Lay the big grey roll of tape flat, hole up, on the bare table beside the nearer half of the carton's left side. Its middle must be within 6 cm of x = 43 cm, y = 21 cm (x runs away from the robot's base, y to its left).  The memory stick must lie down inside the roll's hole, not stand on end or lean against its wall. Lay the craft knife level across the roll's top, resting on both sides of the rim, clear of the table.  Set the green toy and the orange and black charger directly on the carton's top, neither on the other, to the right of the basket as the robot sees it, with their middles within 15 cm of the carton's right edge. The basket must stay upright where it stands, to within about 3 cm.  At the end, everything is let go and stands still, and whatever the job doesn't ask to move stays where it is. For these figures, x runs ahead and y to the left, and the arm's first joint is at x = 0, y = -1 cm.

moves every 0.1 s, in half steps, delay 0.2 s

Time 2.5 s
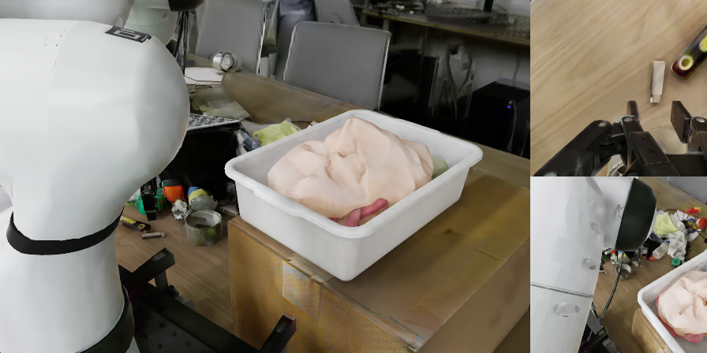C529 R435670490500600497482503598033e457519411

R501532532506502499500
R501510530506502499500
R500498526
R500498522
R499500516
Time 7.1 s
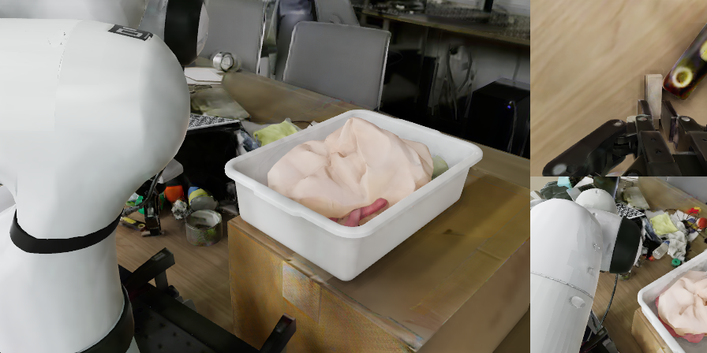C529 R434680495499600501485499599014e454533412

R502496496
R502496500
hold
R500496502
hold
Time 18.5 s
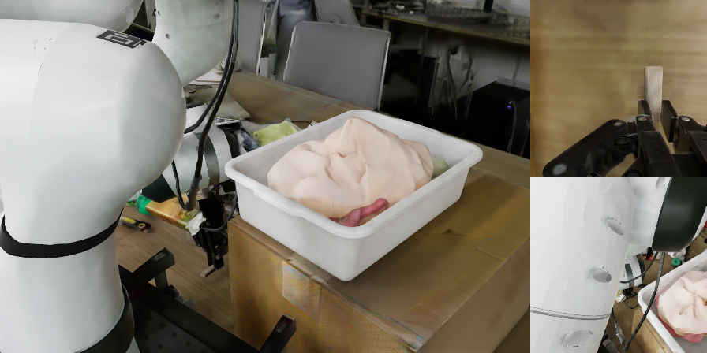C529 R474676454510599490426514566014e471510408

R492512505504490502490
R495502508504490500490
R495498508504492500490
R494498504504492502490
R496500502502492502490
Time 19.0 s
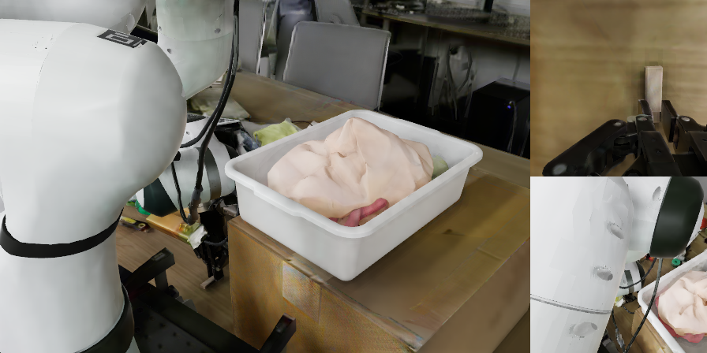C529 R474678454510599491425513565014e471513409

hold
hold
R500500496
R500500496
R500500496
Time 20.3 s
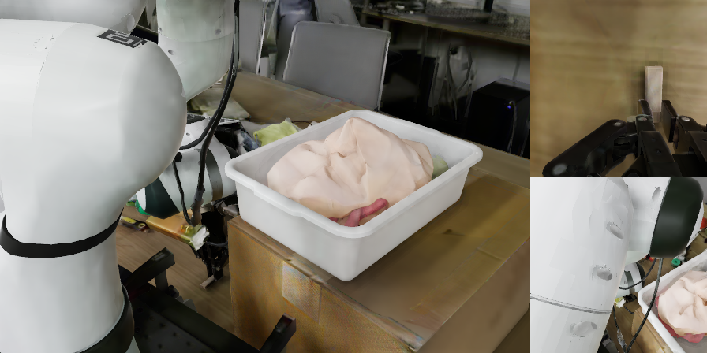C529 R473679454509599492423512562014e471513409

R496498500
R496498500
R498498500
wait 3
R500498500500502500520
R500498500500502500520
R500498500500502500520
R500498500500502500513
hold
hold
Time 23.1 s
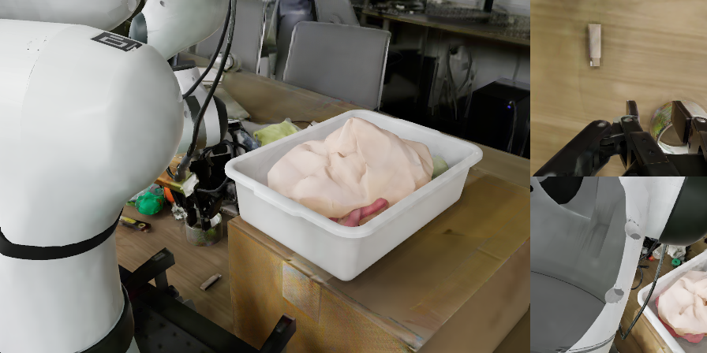C529 R461655479503600500416503554034e472504406

R462560624501488506500
R479586580500492504500
R494584543
R500568522
R502544518
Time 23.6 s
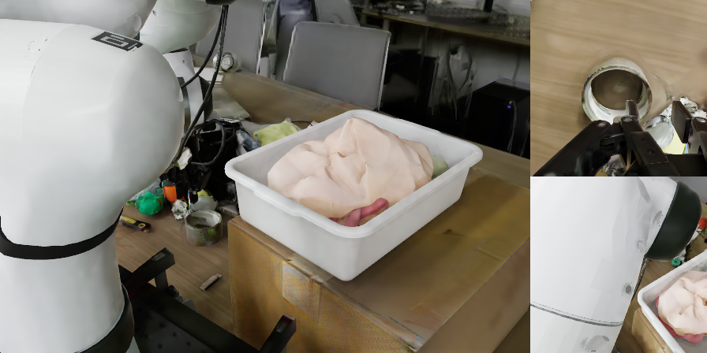C529 R454660496499600501414499550034e470514409

R502526518
R501518516
R499518514
R499518510
R501514508
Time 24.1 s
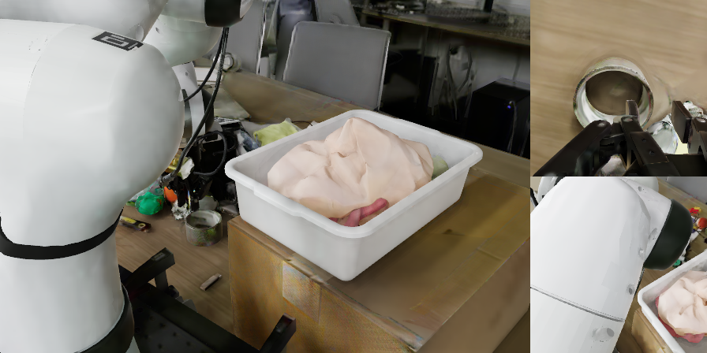C529 R454663497499600501413499550034e470519410

R502508506
R506502503
R506498501
R506496499
R502496498
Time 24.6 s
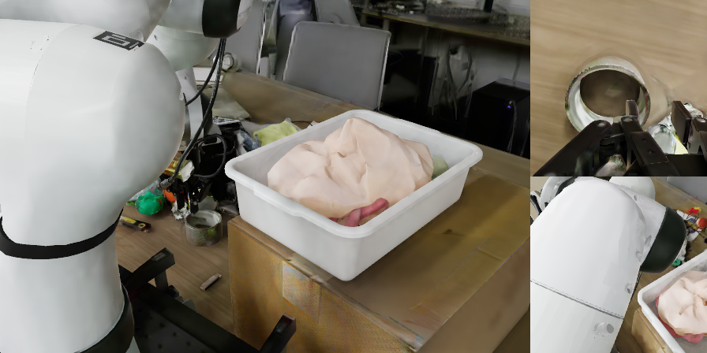C529 R454665498499600501413499549034e469522411

R502496498
R500496496
R500496498
R500496498
R500496498
R502496498
R502496498
R502496498
R500496498
R500496498
R500496498
R500498496
R500498496
R500500496
R500500496
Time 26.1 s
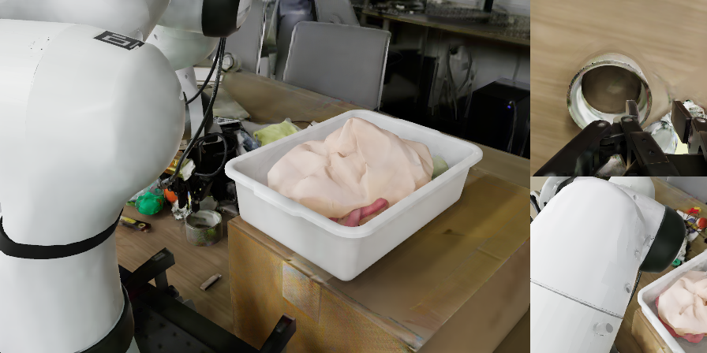C529 R455665498500600500413500549034e469522411

R498512496
R498522498498500498500
R498534500
R496546502
R497554506
R497558510
R499548516
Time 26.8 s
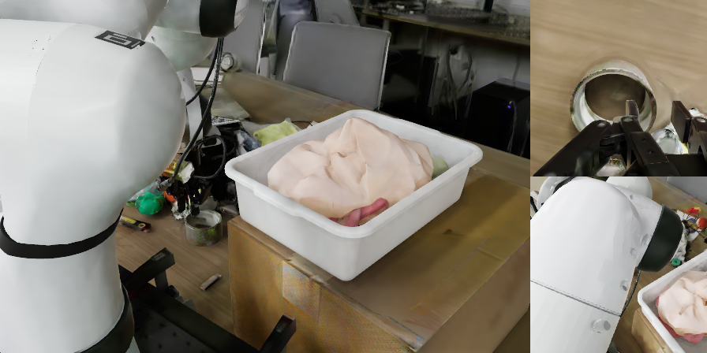C529 R454667496501600498412502548034e468523411

R498538520
R498528522
R498522522
R498518522
R498518520
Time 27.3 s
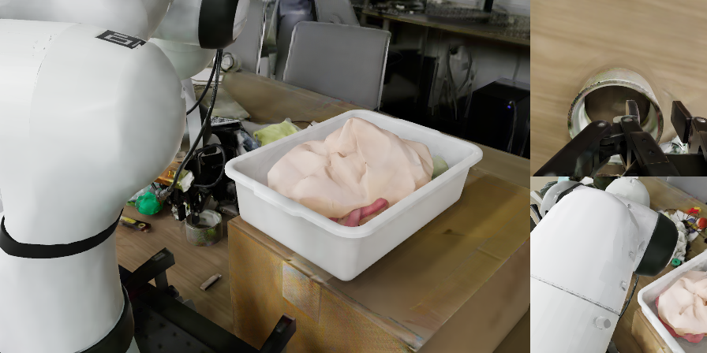C529 R455671495501600498413502549034e468527411

R498518518504500502466
R497514514504500502466
R497510510502500502469
R499502508502500502478
R498498504502500502487
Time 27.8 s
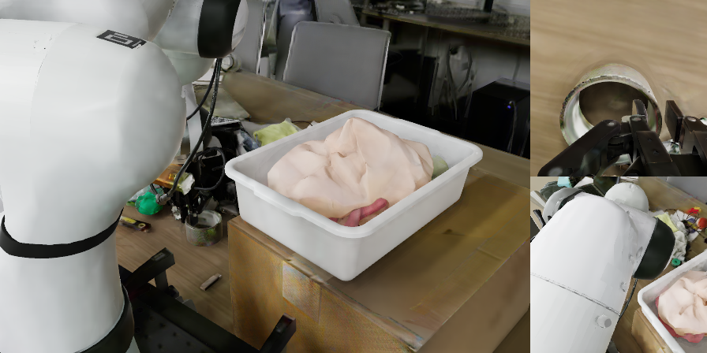C529 R454674497501600499413502549013e467529411

R498496502502500502494
R498496500500500502494
R498496498500500502494
R500496496
R500496496
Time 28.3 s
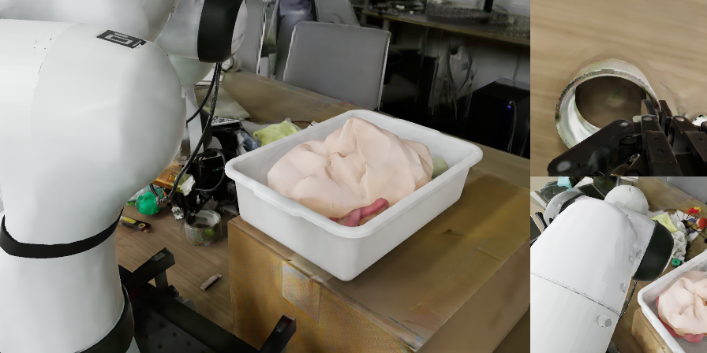C529 R454674498501600500413501549006e467530411

R500496496
R500496496
R499474494
R499450492500502500494
R506426457498504500494
R515408420498506498494
R525422371496510498494
R534440335496512496494
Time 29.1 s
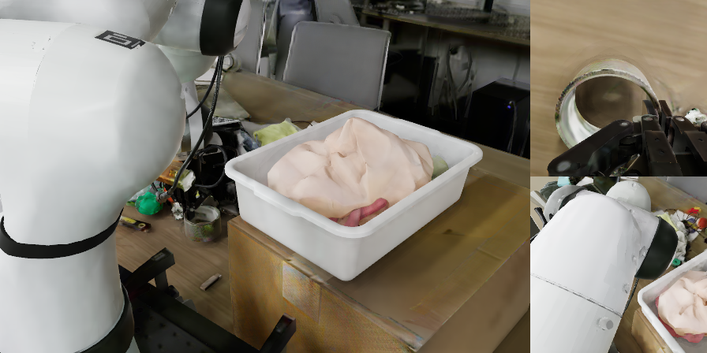C529 R454667496498600501413498549006e469522410

R542460310496512494494
R543470300498512494494
R539488318498512494494
R533500339498510494494
R523516392498508494494
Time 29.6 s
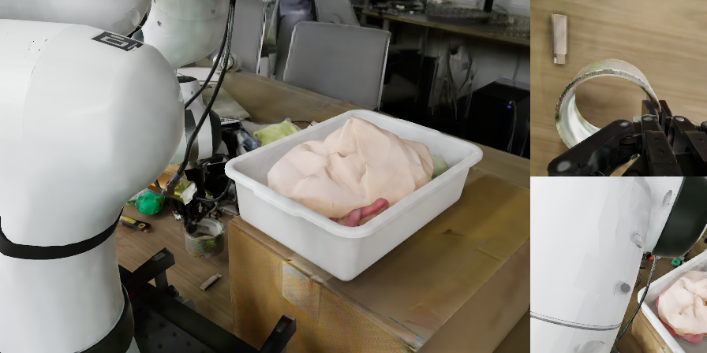C529 R460666467498600500416498554006e472508407

R513526439499506494494
R506516475499504494494
R501508494501504494494
R502504500501504494494
R506502501501504494494
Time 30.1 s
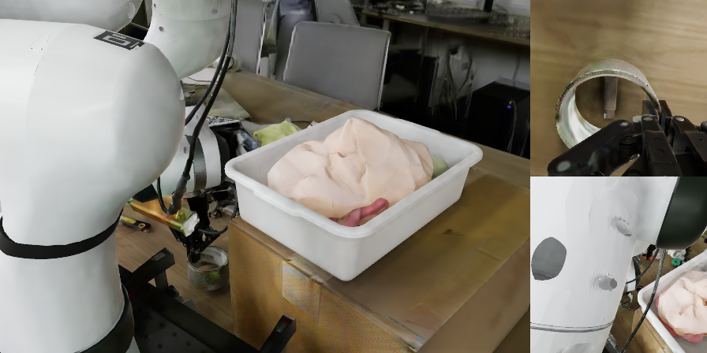C529 R462669457498600499417499555006e472505406

R506502499
R508502499
R506502499
hold
hold
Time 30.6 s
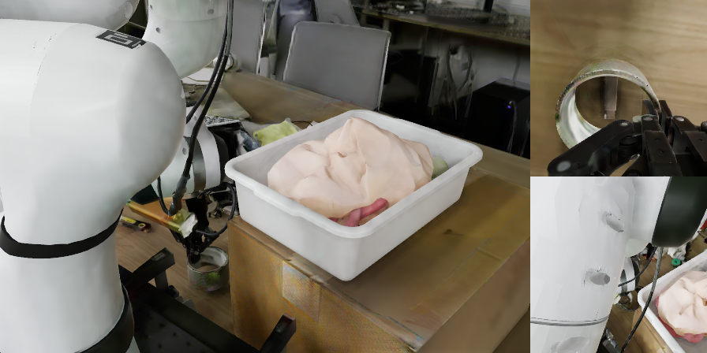C529 R462670456500600500417500556006e470505407

hold
hold
hold
R501508506
R501518508
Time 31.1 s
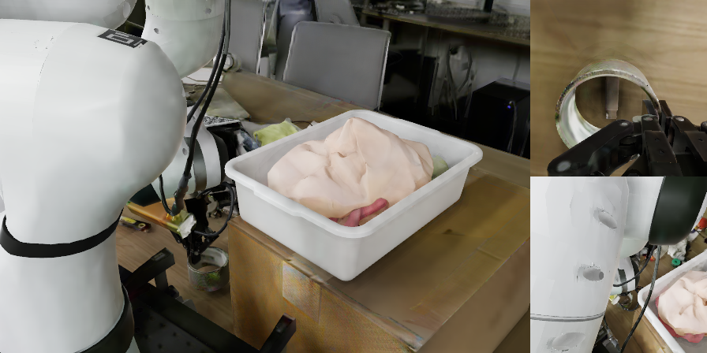C529 R462670456501600500418501557006e469506407

R501524508
R501528508
R501524506
R501518506
R501510506
R501506506
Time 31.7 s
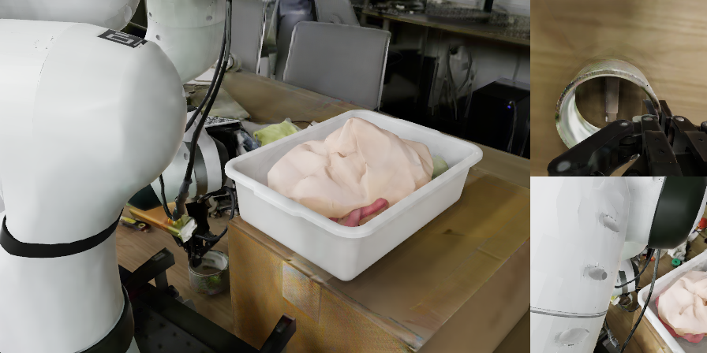C529 R463673457500600499418501557006e469508408

R501504506
R498504504
R498504502500498500528
R498502500500498500528
R500502500500498500527
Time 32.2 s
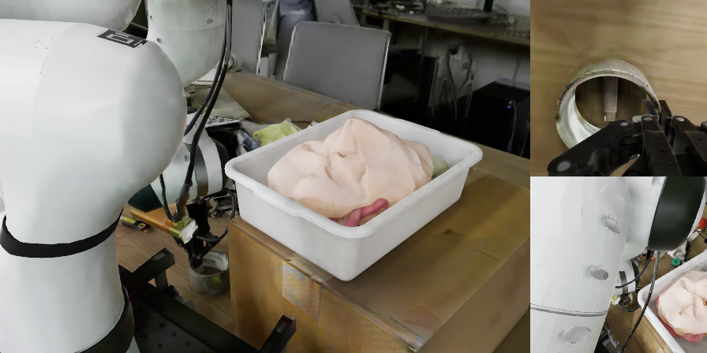C529 R463673458501600500418500557007e469509408

R500500500500498500518
R502500498500498500510
hold
hold
hold
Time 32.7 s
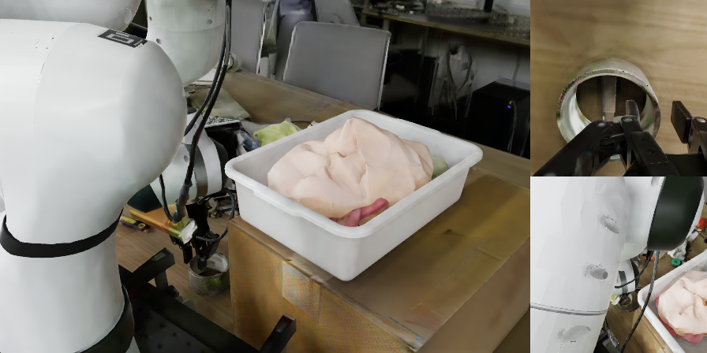C529 R463673458501600500418501557034e469509408

hold
hold
hold
hold
hold
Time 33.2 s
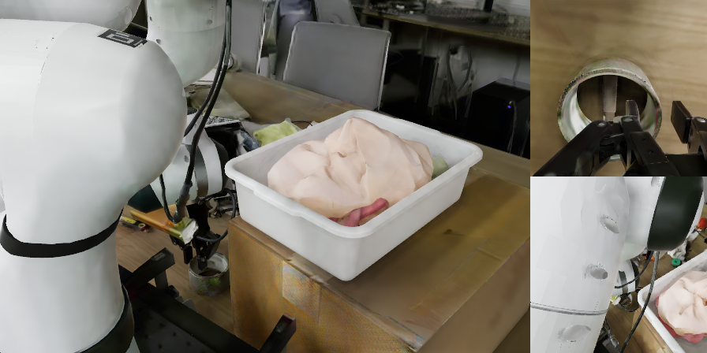C529 R463673458501600500417500556034e469507408

R500472496
R499442492
R492406495500496502500
R486372497500490502500
R461394517500464502500
R445428533502440502500
R434466548502424500505
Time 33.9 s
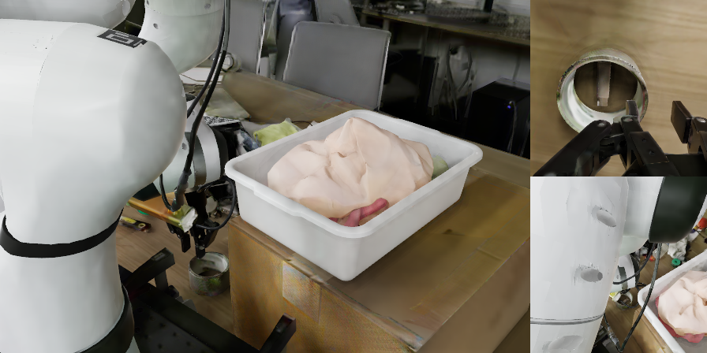C529 R460663461500600504413498550034e469503406

R428496556502416500505
R432510570504414500500
R433520582506412501500
R435524588506412501500
R435528592506412501500
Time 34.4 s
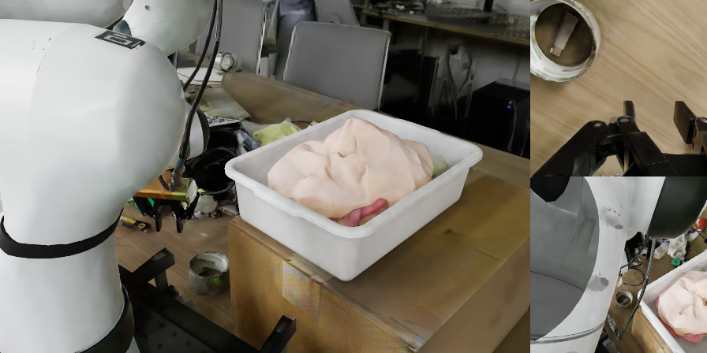C529 R444659473496600507400496492039e470504406

R434528596508412501500
R434526600508412503500
R432526600508412503500
R434524602508414503500
R436528602510414503505
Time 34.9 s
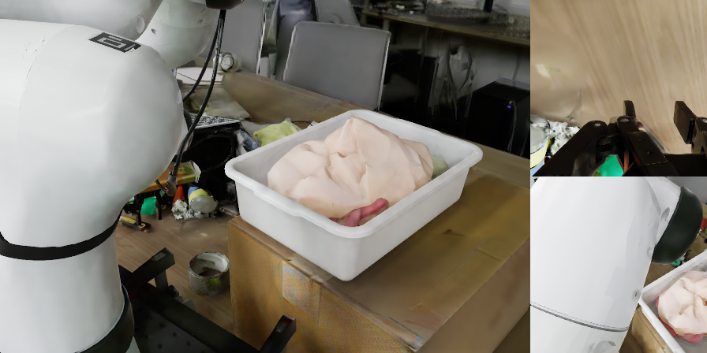C529 R430662485490599508419497442039e471515409

R436530602510414503505
R455548582506442501500
R473562562504470502500
R494552543502488500500
R501534530
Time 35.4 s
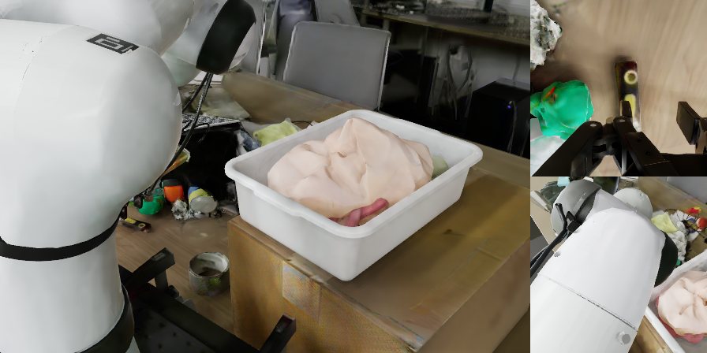C529 R418668498484598508454500411044e470531411

R506512524
R508494523
R508488521
R507486517
R505490514
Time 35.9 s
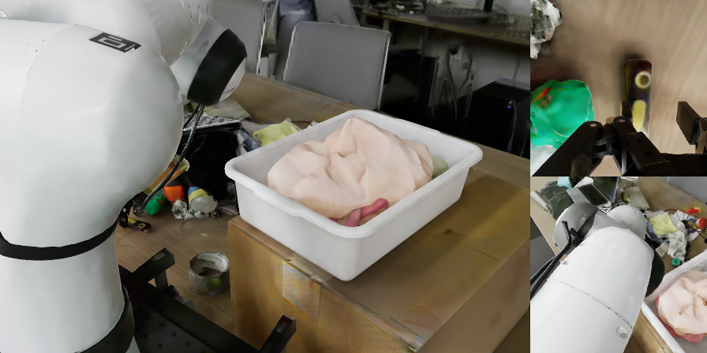C529 R418674500484598508456500410044e468539411

R504496506
hold
R502504498
R500504496
hold
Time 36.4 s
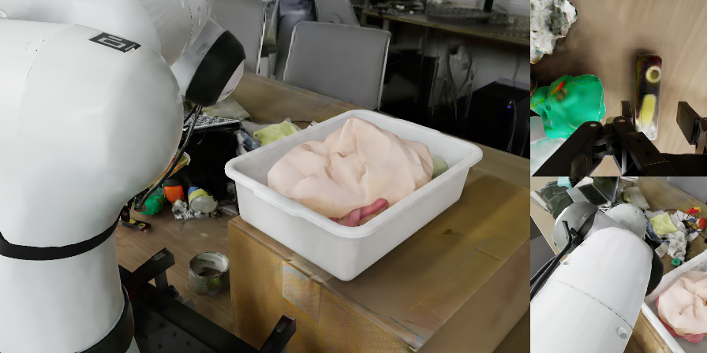C529 R418672502485599508456500410044e468540411

hold
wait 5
R496508504500494500500
R491518511500490500500
R491530509500492500500
R491540509
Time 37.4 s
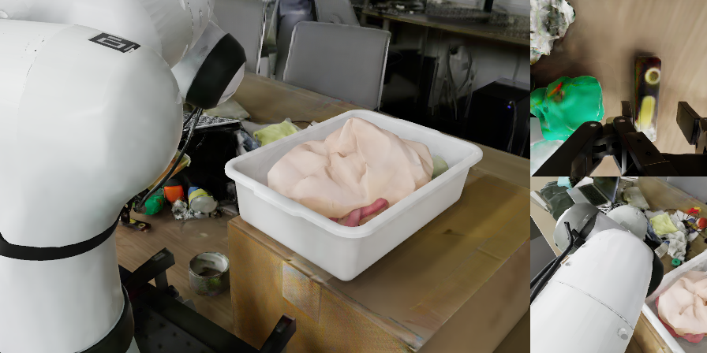C529 R418673502484598507459500409044e467542411

R491536507
R491528507
R493516507e472514500
R495506508e476506502
R497502508
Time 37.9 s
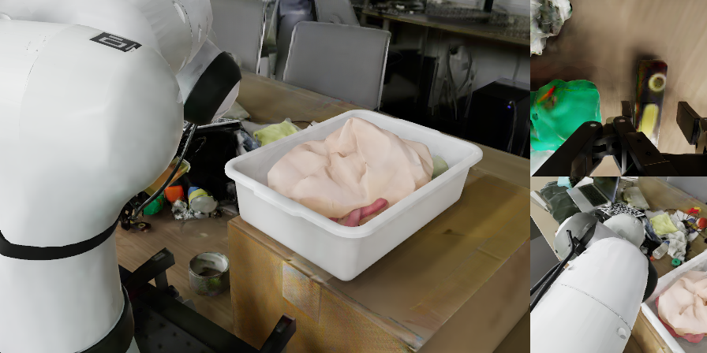C529 R417678502483598507460499408044e466546410

R499502508
R501502506
R500502504
hold
hold
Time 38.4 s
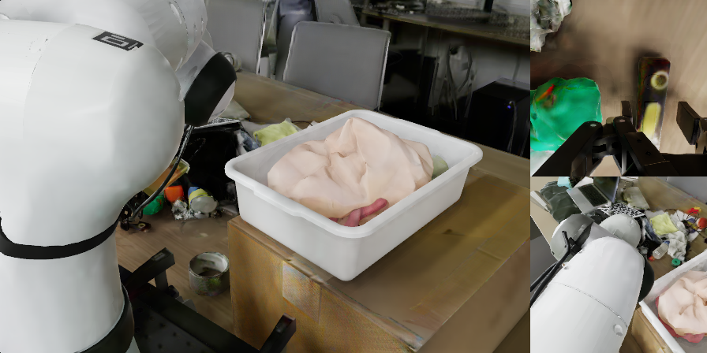C529 R417678503484598507460499409044e464546410

hold
hold
hold
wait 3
R500498498500500500460
R500498498500500500460
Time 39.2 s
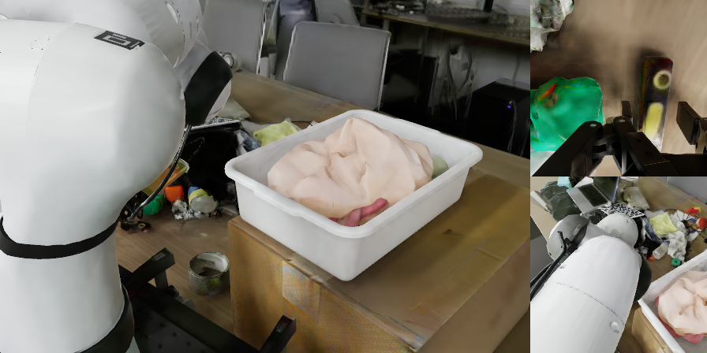C529 R417678503484598507460500409043e463546410

R500498498500500500460
R500498498500500500468
R500498498498500500475
R500498498498500500476
R500498498498500500476
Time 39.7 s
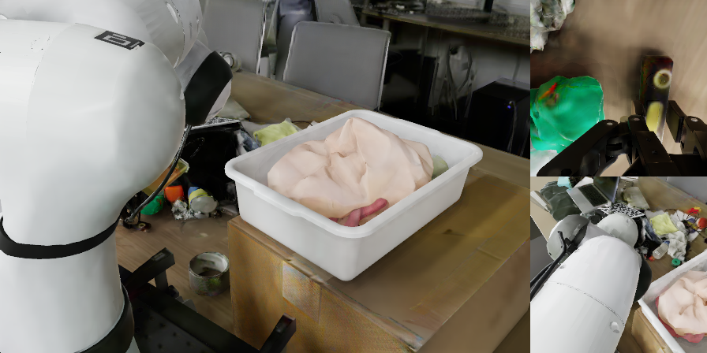C529 R417678503484598507459500409024e463545411

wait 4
R502472496498520500490
R502446496498542500490
R507416491500568500490
R513396485500582498490
R529394463500590498490
R541398444498594498490
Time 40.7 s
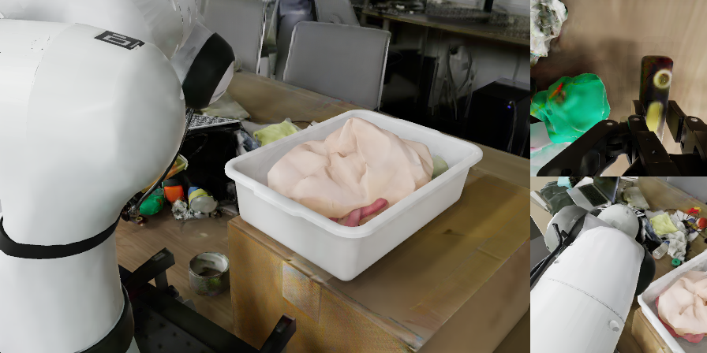C529 R417670505485598511437499422024e463536411

R558418423498596498490
R569438410498596498490
R574458401500596498490
R572472398500594500490
R566482398500594502490
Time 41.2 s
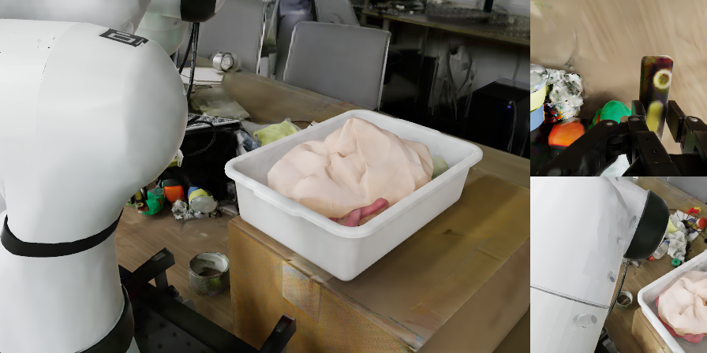C529 R430657495497599517403501476024e460512410

R560486401500594502490e428426476
R556488403502594502490e426438476
R552488405502592502490
R550488405502592502490
R550490407502592502490
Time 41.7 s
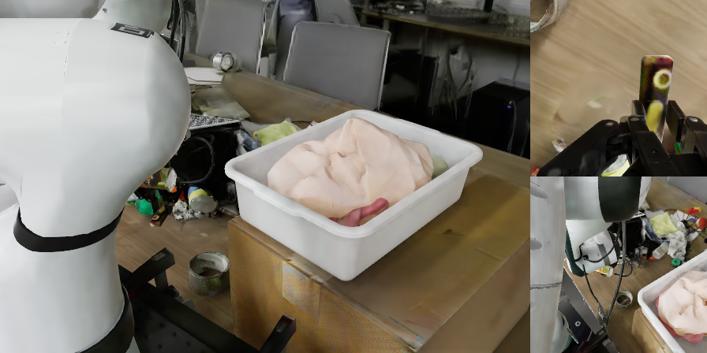C529 R447656479507599515407501536024e451500406

R553494409502592502490
R553496409502590502490
R551498409502590502490
R551498411502590502490
R549508418502584502490
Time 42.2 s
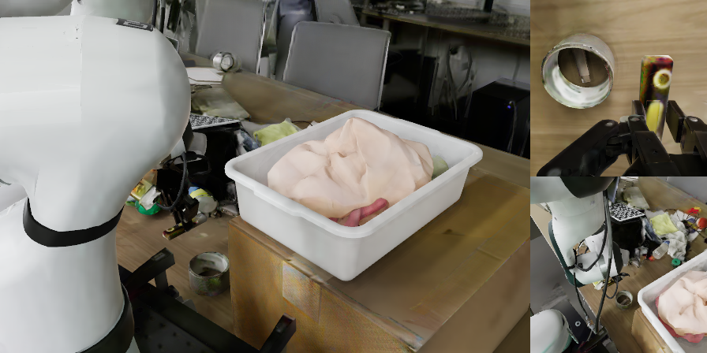C529 R462655463516598508444502583024e445495403

R548520422504578502490
R530542447504552502490
R513560469502530502490
R495556488502512502490
R488550501
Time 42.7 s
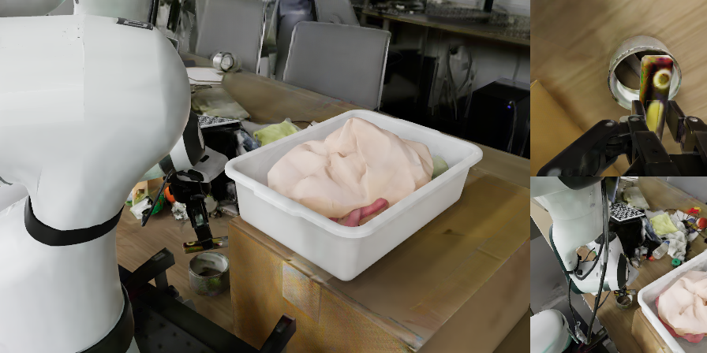C529 R472656451518598502479502598024e445494403

R483540509
R479532514
R479528514
R479526514
R481526510
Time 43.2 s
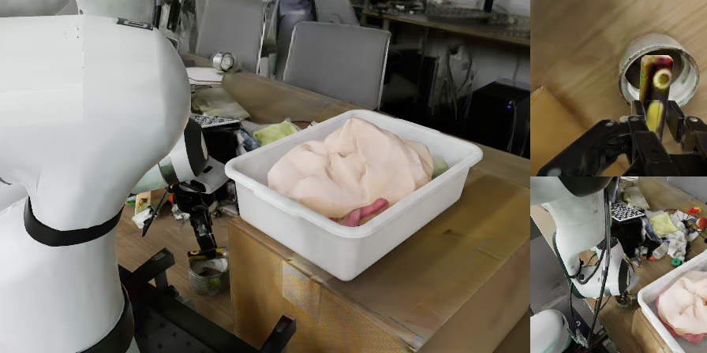C529 R473659450518598502482501598024e445497404

R484520505
R492512503
R498504502
hold
R502494500
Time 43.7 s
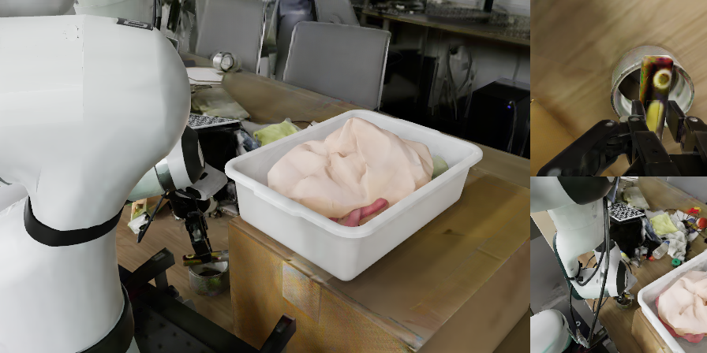C529 R471663451518598503482500598024e445500406

R502494498
R500494498
R498494498
R498494498
R498494498
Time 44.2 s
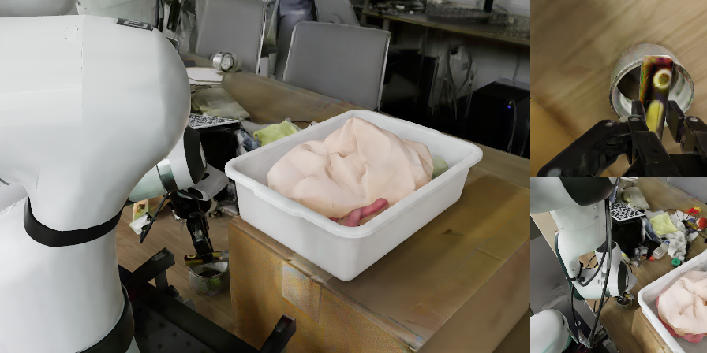C529 R471663452518598503481500598024e445500406

R498494498
R498494498
R500494498
R500496496
R499496494
R499498494
R499498494
R500498496
hold
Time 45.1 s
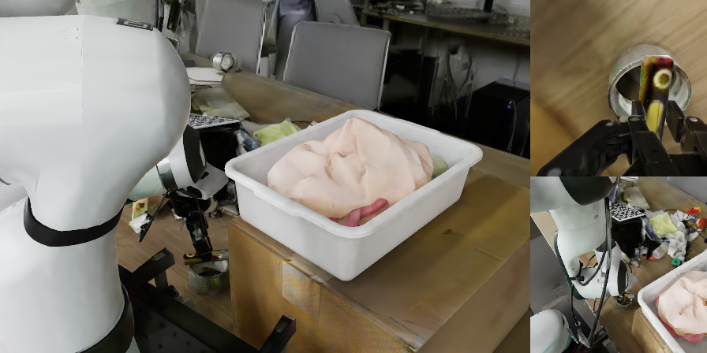C529 R471663452517598503481500598024e445499406

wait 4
R498512500
R498524502
R498524504
R500524504
R502522504
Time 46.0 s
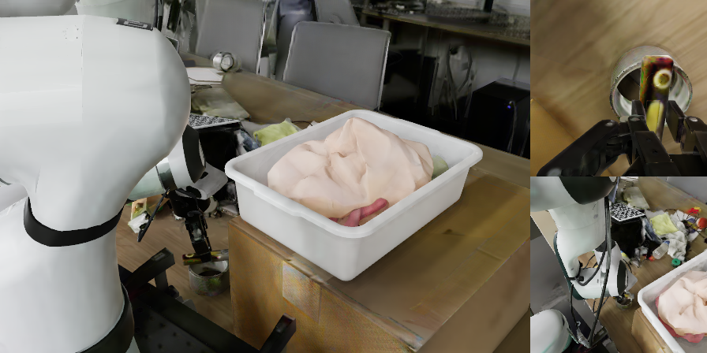C529 R470663451517599503481500598024e445499406

R504522506
R504520506
R503520508
R503516510502500500522
R503510508502500500522
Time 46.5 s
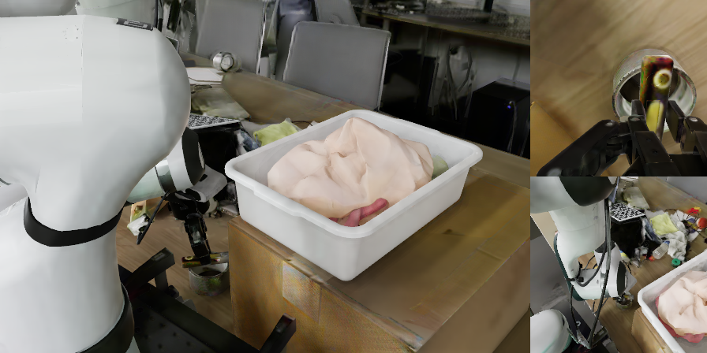C529 R470665451517598502481501598024e445501406

R501504506502500500522
R500498504502500500515
R500496502502500500506
hold
hold
